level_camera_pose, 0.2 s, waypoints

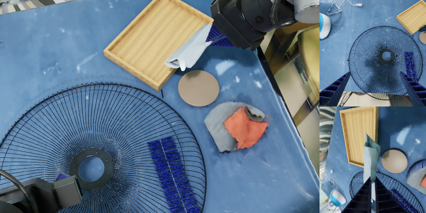R 112 665 483, -40 87 29, 73 49 -48, 9. L -191 519 126, -16 80 58, 95 -3 31, 103. Camera 838, 0 90 44, 100 0 0
R528666371460587529573549452009 L452630281484580558595497531103

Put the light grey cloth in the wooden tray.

R525667379456584532569554452000
